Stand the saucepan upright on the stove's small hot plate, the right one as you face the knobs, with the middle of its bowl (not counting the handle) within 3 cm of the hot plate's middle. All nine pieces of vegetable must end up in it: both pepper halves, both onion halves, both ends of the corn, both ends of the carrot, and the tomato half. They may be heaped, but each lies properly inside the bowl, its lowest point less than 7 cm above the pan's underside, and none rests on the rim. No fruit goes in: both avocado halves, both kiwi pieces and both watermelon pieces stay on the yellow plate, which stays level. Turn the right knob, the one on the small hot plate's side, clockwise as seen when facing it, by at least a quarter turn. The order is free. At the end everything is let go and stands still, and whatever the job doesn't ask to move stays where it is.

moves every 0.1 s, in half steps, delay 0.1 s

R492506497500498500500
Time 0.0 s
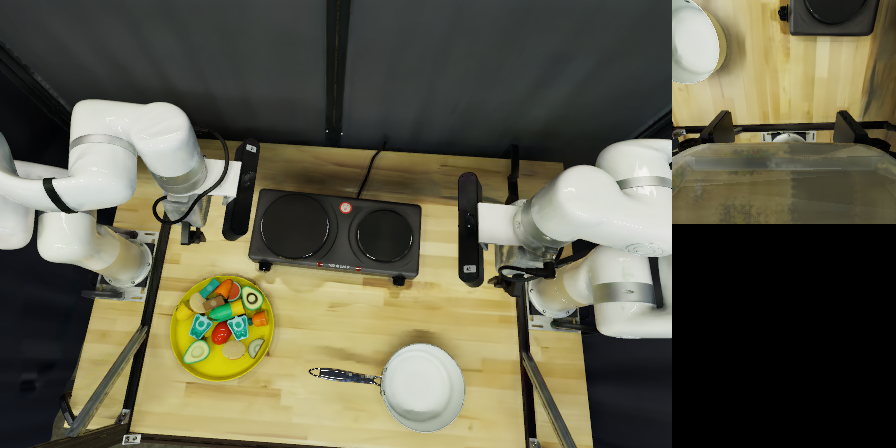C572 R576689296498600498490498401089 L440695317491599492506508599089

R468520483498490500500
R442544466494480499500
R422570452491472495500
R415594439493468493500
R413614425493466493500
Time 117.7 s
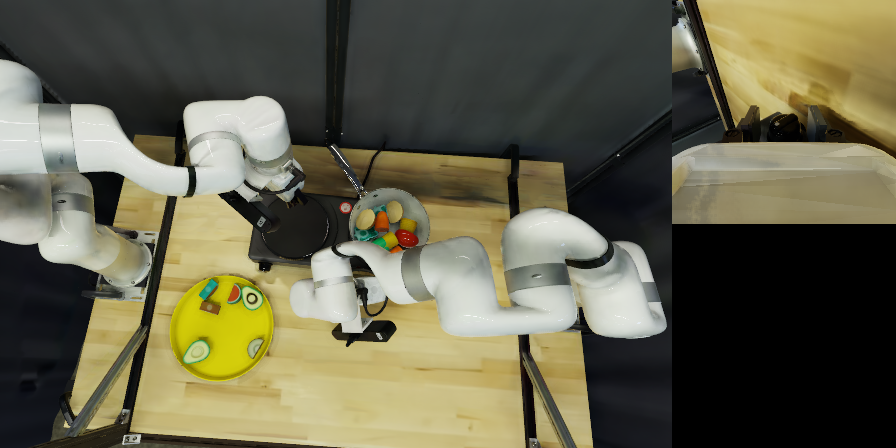C572 R544760296576562519564423493042 L476712337500600500575500434055

R500500500500500500488
R500498500500500500488
R500500500500500500488
R500498500500500500488
R500498500500500500488
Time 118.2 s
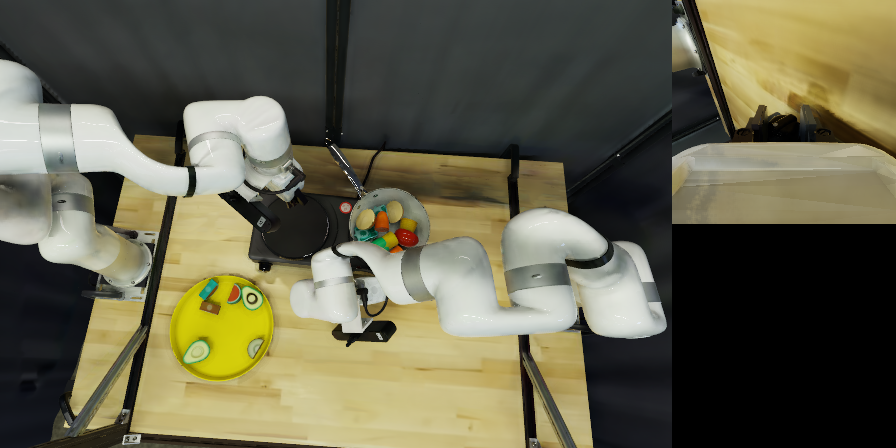C572 R544761296576562519564424493031 L476712337500600500575500434055

R502500500500500500494
R502500500500500500494
R500498500500500500494
R500498500500500498504
hold
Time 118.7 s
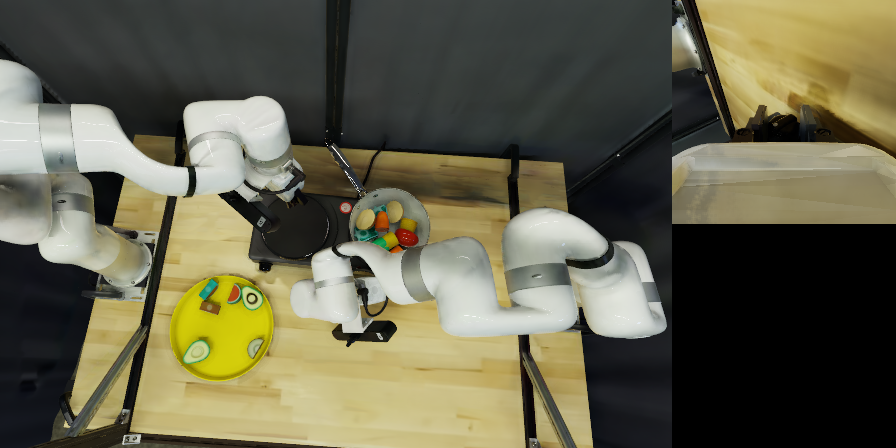C572 R544761296576562519564423493031 L476712337500600500575500434055

R500500500500502504500
R500500500501500506500
R500498500501500510500
R500498500501500512500
R502498500502500516500
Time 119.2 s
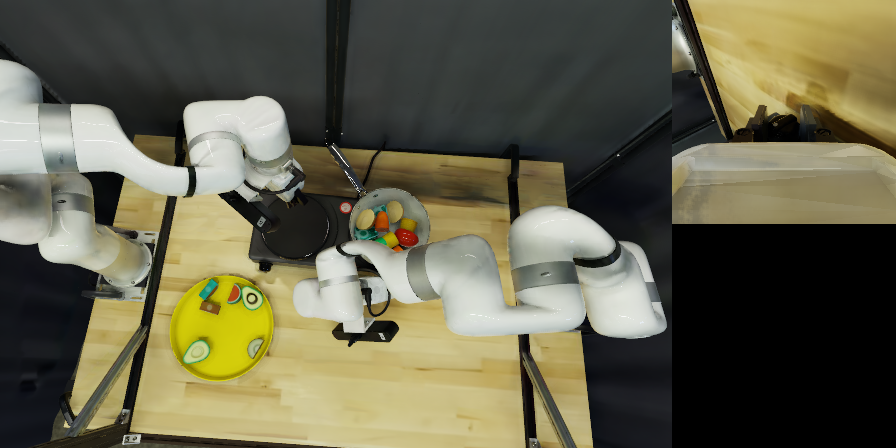C572 R544761296572567519569428492031 L476712337500600500575500434055

R502498500502500518500
R502498500502500520500
R500498500502500522500
R502498500502500522500
R502498500502500522500
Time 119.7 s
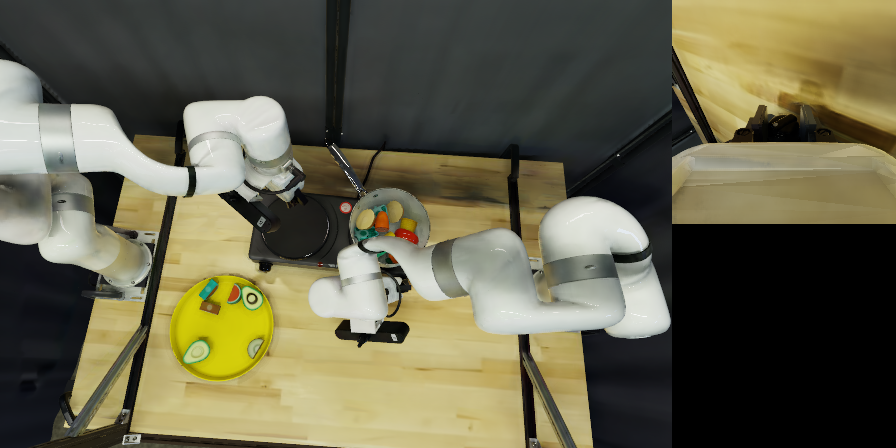C572 R544761296558579521582443490031 L476712337500600500575500434055

R502498500502500522500
R502498500502498522500
R502498500502498522500
R502498500502500522500
R502498500502500522500
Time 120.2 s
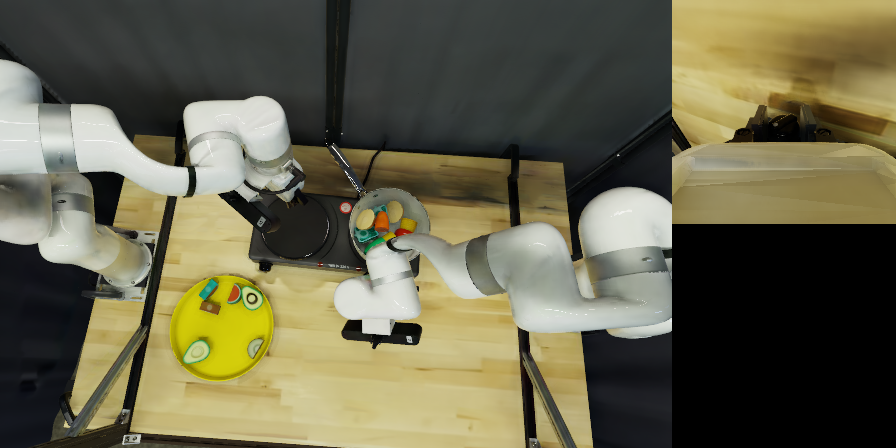C572 R544761296537590524593464489031 L476712337500600500575500434055

R500498500502500522500
R500500500502500522500
R502500500502500522500
R502500500502498522500
R500500500502498522500
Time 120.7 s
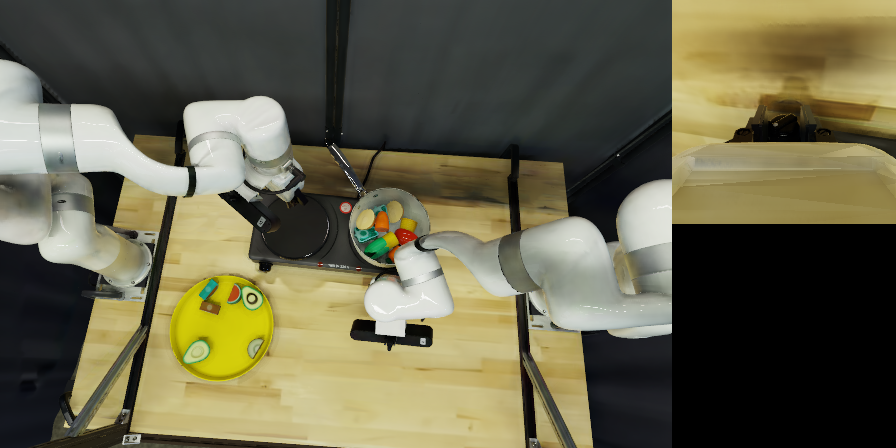C572 R543761296518595526598485489031 L476712337500600500575500434055

R500500500500500522500
R500500500500500522500
R502500500502500522500
R500500500502500522500
R500500500502500520500
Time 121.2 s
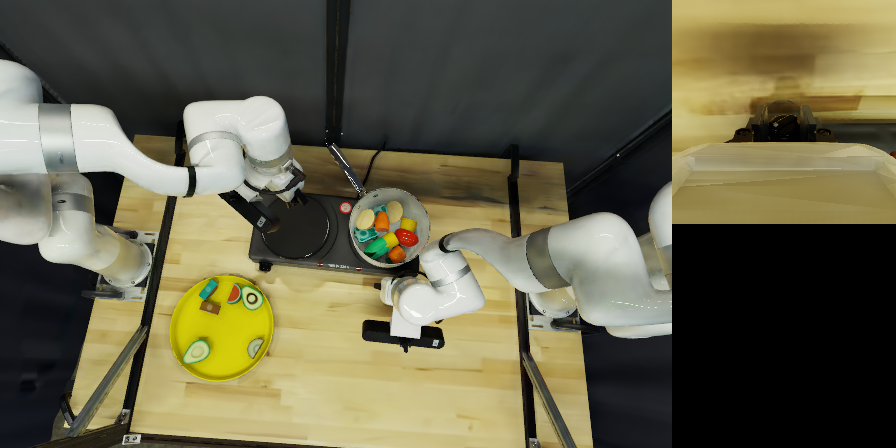C572 R543761296499596528599504488031 L476712337500600500575500434055

R500500500502498520500
R500500500502498522500
R500500502502500522500
R500500502502500522500
R500500500502500522500
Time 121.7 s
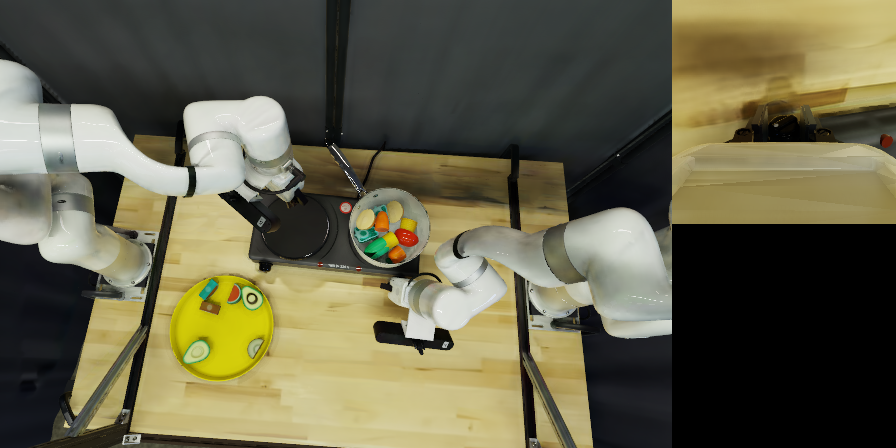C572 R543761296477592531595528489031 L476712337500600500575500434055

R500500502502500520500
R498498502502498522500
R498498500502500522500
R498500500502500520500
R498500500502498522500
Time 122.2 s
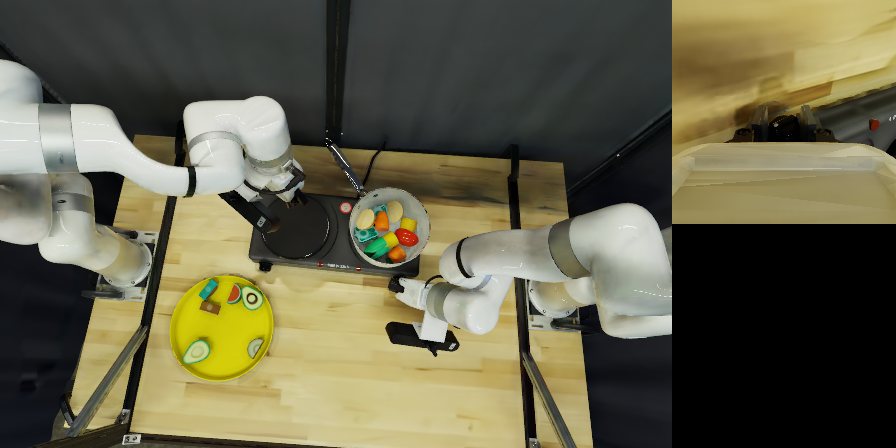C572 R542761296460586532588546489031 L476712337500600500575500434055

R498500500502498522500
R498500500502498520500
R498500500502500520500
R498500500504500522500
R498500500504498522500
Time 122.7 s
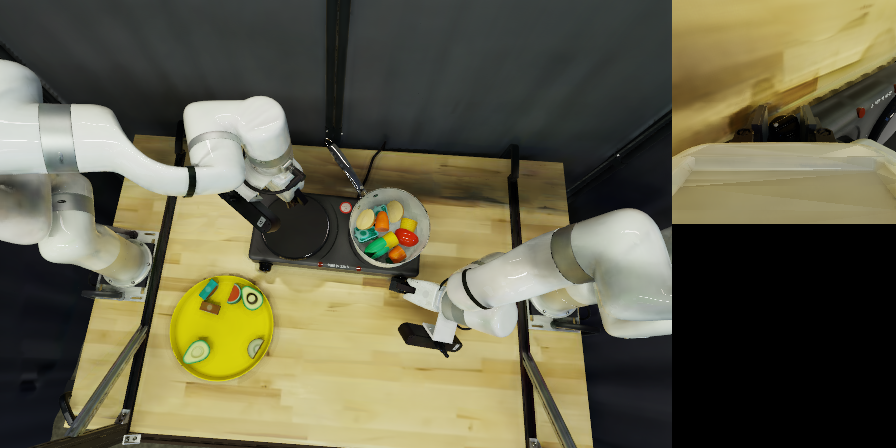C572 R542761296442574534577564491031 L476712337500600500575500434055

R498500500502498522500
R498498500502500522500
R498498500504500518500
R498500500504500514500
R496500498501498512500
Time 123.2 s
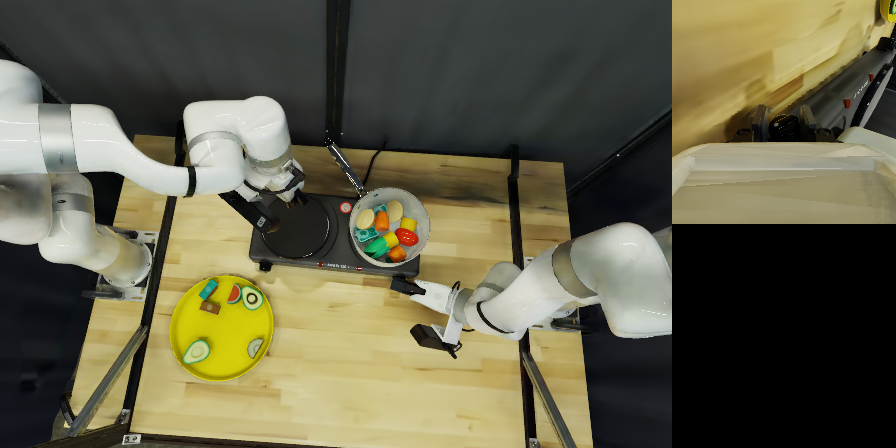C572 R542761297430561536563577492031 L476712337500600500575500434055

R496498498501498510500
R496498500
hold
R496498498
R496498498
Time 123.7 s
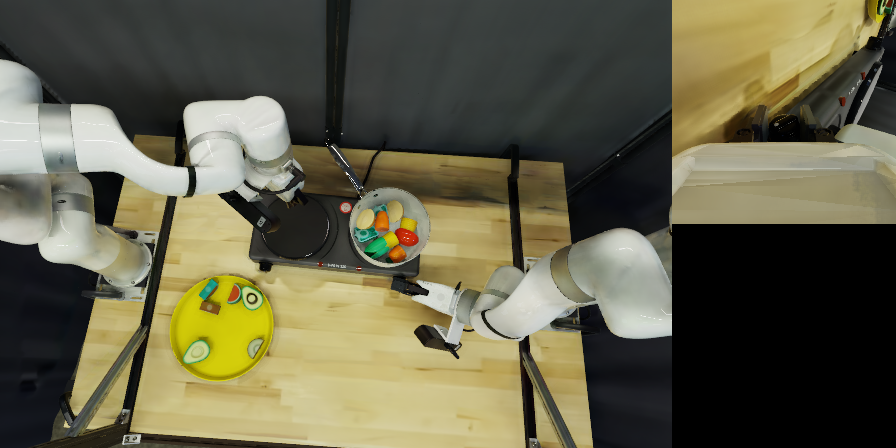C572 R542761297427558536560579493031 L476712337500600500575500434055

R496498500
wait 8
R498498498500500500516
R498498498500500500516
R498500500500500500513
hold
hold
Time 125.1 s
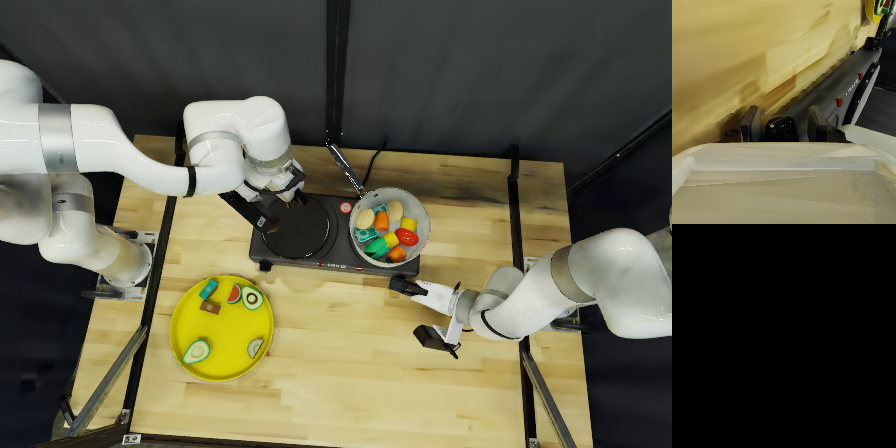C572 R541760297427558536560580493046 L476712337500600500575500434055

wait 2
R507494495
R515486490
R517478488
R515476490
R513476490
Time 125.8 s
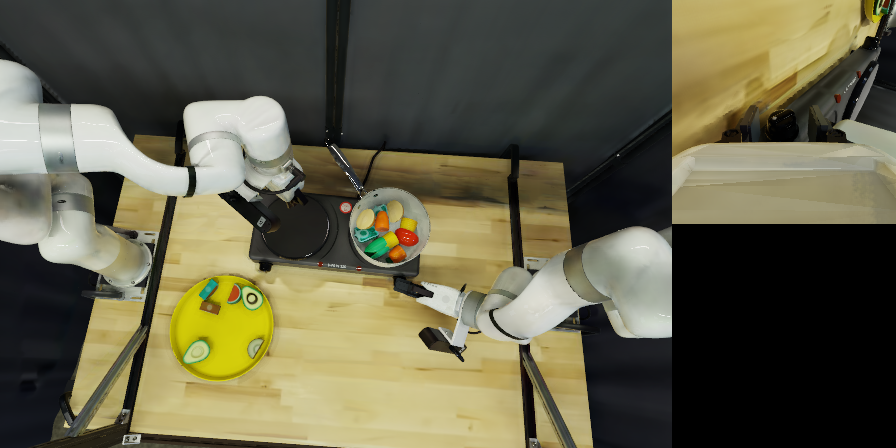C572 R545756295427559536561579493046 L476712337500600500575500434055

R513476490
R511474491
R509472491
R507472491
R507472491
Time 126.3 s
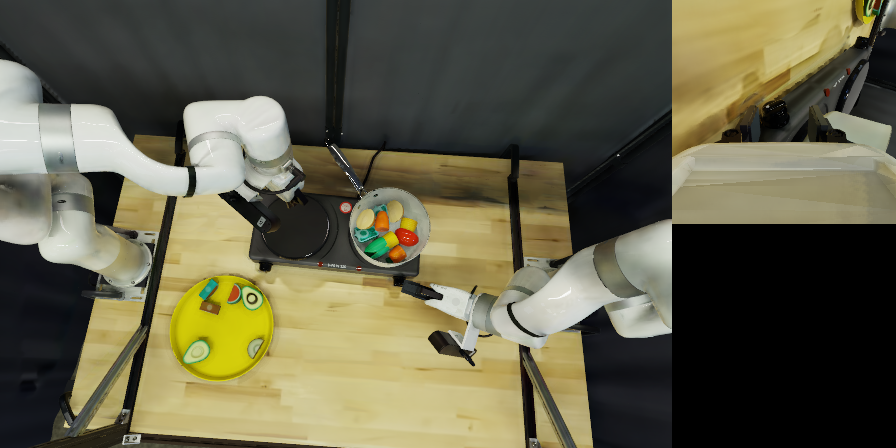C572 R548751293427559536561579494046 L476712337500600500575500434055

R507472491
R505470491
R501482494
R500492498
hold
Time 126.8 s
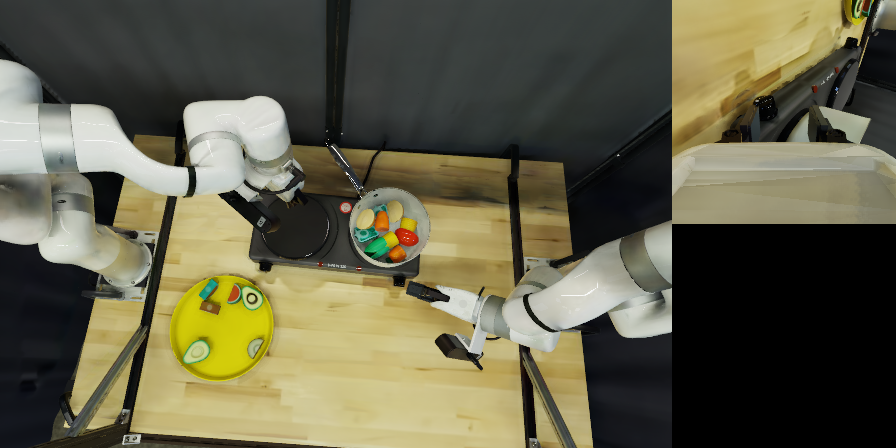C572 R550746291427558536560580493046 L476712337500600500575500434055

hold
hold
hold
hold
hold
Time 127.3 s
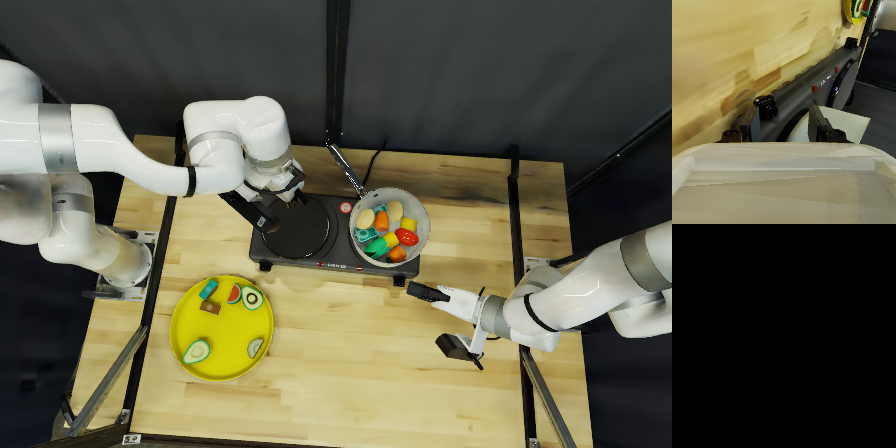C572 R550746291427558536560580493046 L476712337500600500575500434055

hold
hold
hold
hold
hold
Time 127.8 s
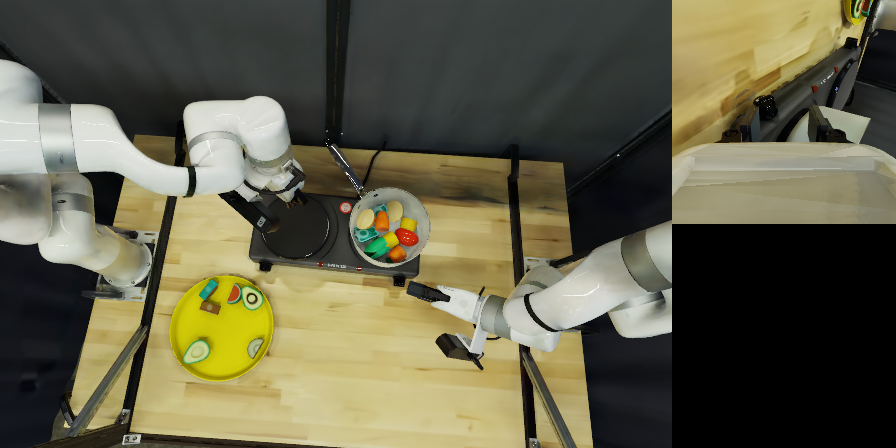C572 R550746291427558536560580493046 L476712337500600500575500434055

hold
hold
hold
hold
hold
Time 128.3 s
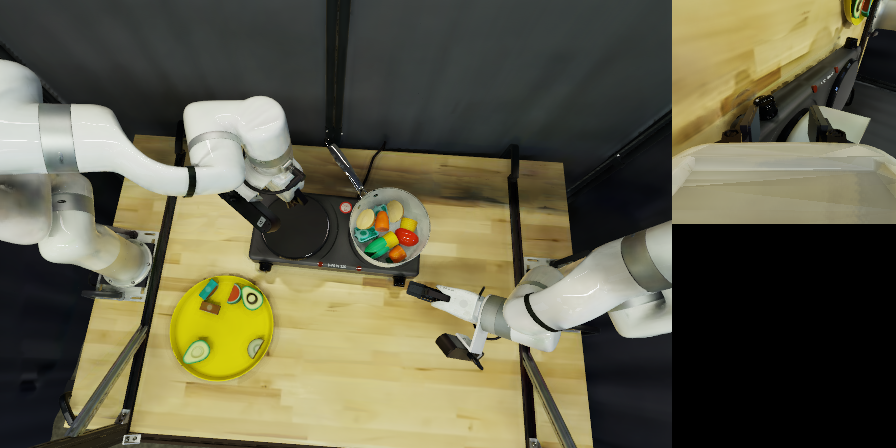C572 R550746291427558536560580493046 L476712337500600500575500434055

done
